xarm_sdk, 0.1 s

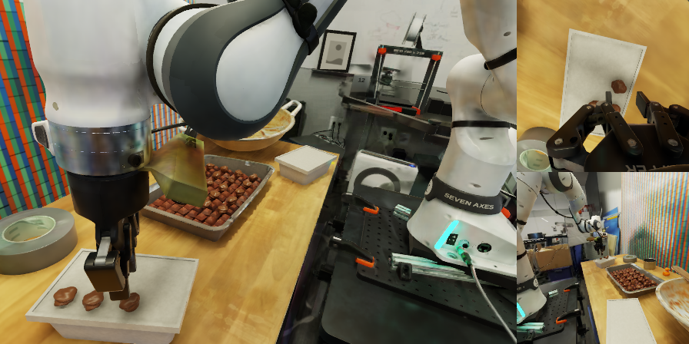R 438 481 115, 0 0 -100, -59 80 0, 37. Camera 194 665 417, 34 -83 -44, -90 -42 11
arm.set_servo_cartesian([437.9, 480.9, 115.4, 180.0, 0.1, -143.5])
arm.set_gripper_position(379)

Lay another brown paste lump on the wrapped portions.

arm.set_servo_cartesian([436.5, 479.0, 115.7, 180.0, 0.2, -143.4])
arm.set_gripper_position(373)
